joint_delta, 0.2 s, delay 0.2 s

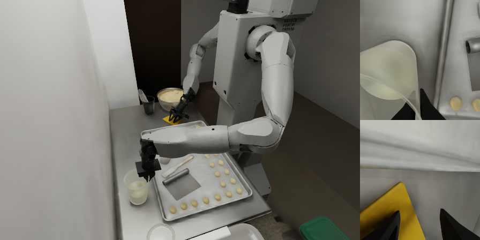R joints -6 -62 63 116 32 -39 14, 368 -209 29, 63 16 -76, 74 18 65, 45. L joints 47 49 -64 -79 -19 27 70, 640 318 114, 10 0 -100, -100 -1 -10, 5. Camera 693 948 883, -26 -78 -58, -95 31 0

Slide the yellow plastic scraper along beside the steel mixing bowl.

R497500499500498501507500 L495501501496498497492496
